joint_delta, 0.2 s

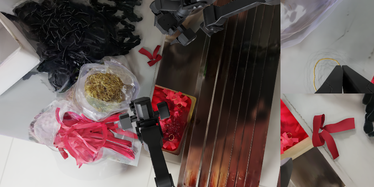R joints -37 53 48 -61 -16 -30, 176 -264 158, 28 39 -88, 81 -59 -1, 86. L joints 1 107 61 -19 -1 -2, 191 18 22, 21 -37 -91, -87 -50 0, 0. Camera 182 84 1322, 2 -10 -99, -97 -23 0

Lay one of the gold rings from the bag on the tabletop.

L500503499502501501500
